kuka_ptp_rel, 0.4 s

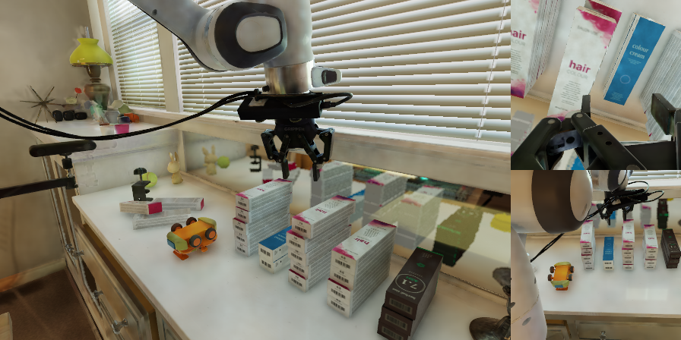R joints 3 13 -15 -109 7 132 -36, 647 -115 214, 20 0 -98, -37 93 -7, 61. Camera 215 -469 388, 63 72 -28, 75 -66 -2

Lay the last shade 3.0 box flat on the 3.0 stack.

PTP_REL {A1 5.58, A2 -1.47, A3 4.84, A4 -2.82, A5 -9.33, A6 -0.07, A7 -7.67}
GRIP(73.2)
